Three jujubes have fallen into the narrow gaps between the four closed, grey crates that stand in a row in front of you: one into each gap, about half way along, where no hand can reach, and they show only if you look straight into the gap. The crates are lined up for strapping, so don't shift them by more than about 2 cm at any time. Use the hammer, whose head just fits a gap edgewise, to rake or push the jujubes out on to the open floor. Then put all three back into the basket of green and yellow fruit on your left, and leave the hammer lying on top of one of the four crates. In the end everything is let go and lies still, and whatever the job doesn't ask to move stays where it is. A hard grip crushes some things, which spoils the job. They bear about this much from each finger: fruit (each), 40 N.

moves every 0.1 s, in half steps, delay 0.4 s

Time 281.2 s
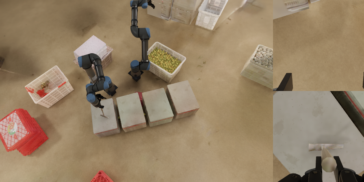C563 R375921411504600507590500456017 L530893774536587534566502425088

R559504481500548490490
R558504482500544490490
R555502483502544491490
R553502486503540493490
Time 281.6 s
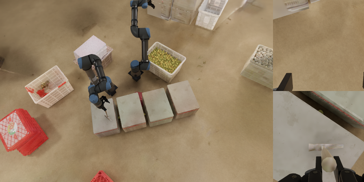C563 R386921406510599503570495429017 L530893774536587534566502425088

R548502488505536491490
R543500491505530491490
R539498493503528493490
R532500495502524494490
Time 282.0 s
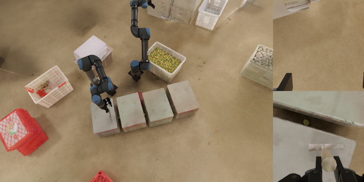C563 R396921403516599500547492412017 L530893774536587534566502425088

R528500494501520496490
R518502497503512497490
R511500499501508498490
R506500499
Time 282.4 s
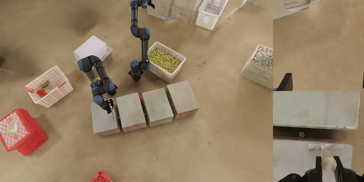C563 R404921401521598499529492405017 L530893774536587534566502425088

hold
hold
hold
hold
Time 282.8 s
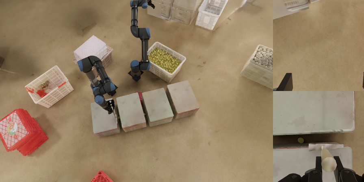C563 R407921401522597498521493403017 L530893774536587534566502425088

R504510501
R509522502
R513530503501498498490
R515530504
R513524503
R507528503
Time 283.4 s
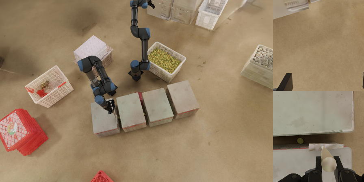C563 R408922401522597497521493402017 L530893774536587534566502425088

R500530503
R497536503
R499536502
R500536503
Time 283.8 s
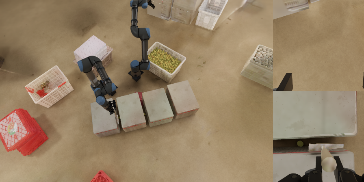C563 R410927402523597498522493403017 L530893774536587534566502425088

R500536503
R500534503
R499532502
R497534503
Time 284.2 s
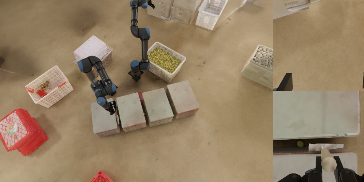C563 R410933402523597498522493403017 L530893774536587534566502425088

R499534504
R499536504
R500536503
R499536502
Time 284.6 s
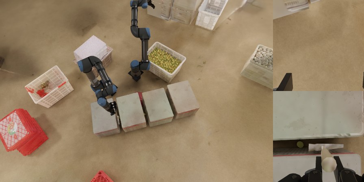C563 R410938402523597498522493403017 L530893774536587534566502425088

R499536502
R500536503
R499534504
R499534504
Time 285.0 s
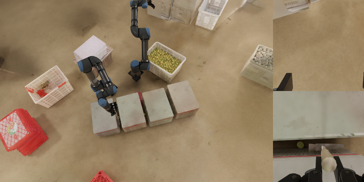C563 R410944403523597498522493403017 L530893774536587534566502425088

R497534503
R499536502
R499534502
R500534503
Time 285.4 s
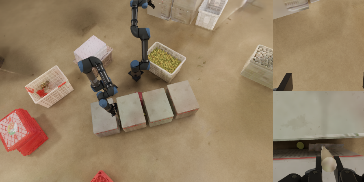C563 R410950404523597498522493403017 L530893774536587534566502425088

R499534504
R499536504
R497534503
R499534502500502500490
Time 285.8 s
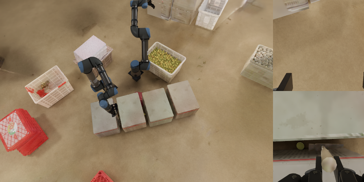C563 R409956404523597498522493403017 L530893774536587534566502425088

R500534503
R500536503500504500490
R499536504500504503490
R497534503500506503490
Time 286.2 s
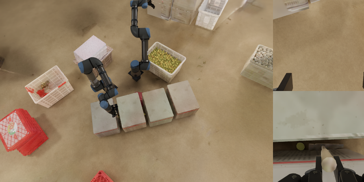C563 R409962405523597498522493403017 L530893774536587534566502425088

R497534503
R499534502500504500490
R500536503500504500490
R500536503499506502490
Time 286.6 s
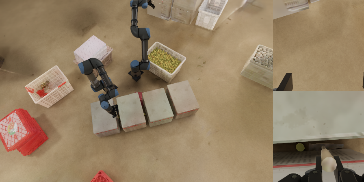C563 R409968405523597497519493402017 L530893774536587534566502425088

R499534504
R499534504
R499534502502502501490
R500536503
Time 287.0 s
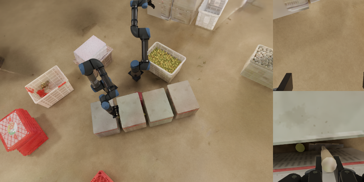C563 R409974406522597496517492402017 L530893774536587534566502425088

R499534502
R499532504500502500490
R497526510
R495524519
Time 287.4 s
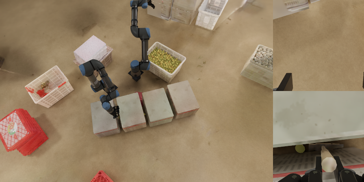C563 R409979406521598495515492401017 L530893774536587534566502425088

R493514528
R493504531
R492498532501502498490
R492500532
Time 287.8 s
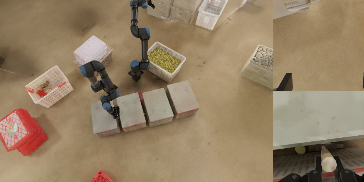C563 R409985407521598495514492401017 L530893774536587534566502425088

R492500532
R492500532500500497490
R494500533
R495500532
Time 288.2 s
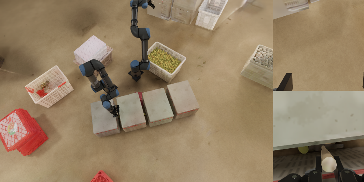C563 R407986413521598496513493401017 L530893774536587534566502425088

R493500531500502497490
R493500531
R492500532
R492498532501500498490
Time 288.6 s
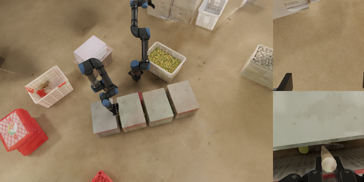C563 R406986419523597496513493401017 L530893774536587534566502425088

R492500532
R494500533503502497490
R494502533
R492500532
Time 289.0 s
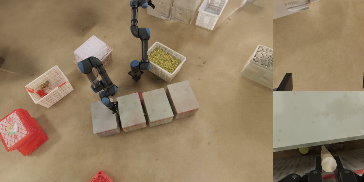C563 R405986424524597495512492401017 L530893774536587534566502425088

R492500532
R492500532
R492502532
R492500532501500498490
